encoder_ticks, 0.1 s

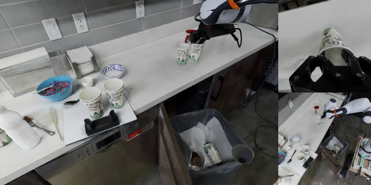R joints -2 19 -12 -108 11 150 -9, 705 -162 145, 39 -6 -92, 21 98 2, 52. Camera 160 519 517, 67 -36 -65, -52 -85 -7
2030,2262,1908,817,2176,3756,1946,52

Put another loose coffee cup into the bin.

2044,2249,1890,834,2141,3710,1980,53
